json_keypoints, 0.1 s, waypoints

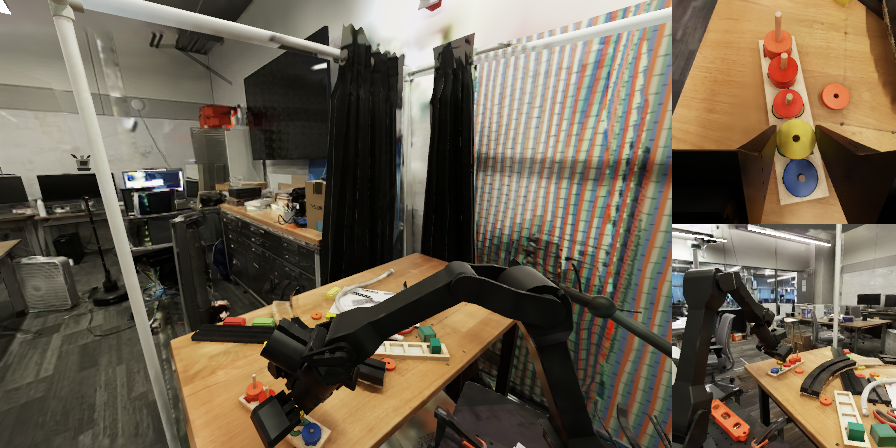R 415 224 56, 56 1 -83, 2 -100 0, 34. Camera 49 460 524, 69 -68 -24, -71 -71 -2
{"arm": {"points": [347.8, 222.9, 155.4, 414.1, 250.6, 55.6, 415.1, 197.1, 55.8]}}

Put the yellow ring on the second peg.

{"arm": {"points": [349.9, 222.2, 154.0, 415.6, 247.2, 53.6, 416.2, 197.6, 53.9]}}
